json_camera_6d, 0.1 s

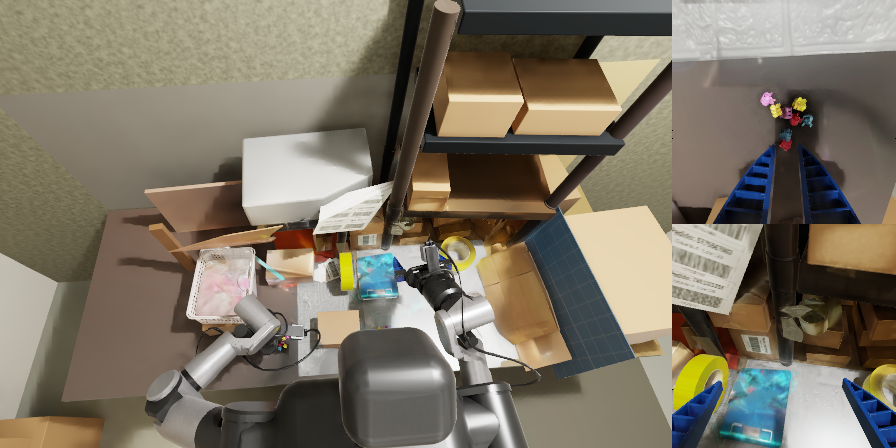R 231 100 1099, -22 -44 87, 97 -20 14, 102. L -209 387 1221, 1 49 87, 5 87 -49, 19. Camera 1300, -1 -49 -87
{"right": {"position": [0.231, 0.100, 1.099], "rotation": [-0.118, -0.876, -0.467, 0.969, -0.205, 0.139], "gripper": 0.102}, "left": {"position": [-0.209, 0.387, 1.221], "rotation": [0.999, -0.047, 0.017, 0.049, 0.870, -0.490], "gripper": 0.019}}

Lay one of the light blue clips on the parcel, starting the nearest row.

{"right": {"position": [0.231, 0.100, 1.099], "rotation": [-0.118, -0.876, -0.467, 0.969, -0.205, 0.139], "gripper": 0.102}, "left": {"position": [-0.208, 0.388, 1.223], "rotation": [0.999, -0.044, 0.014, 0.046, 0.871, -0.490], "gripper": 0.018}}
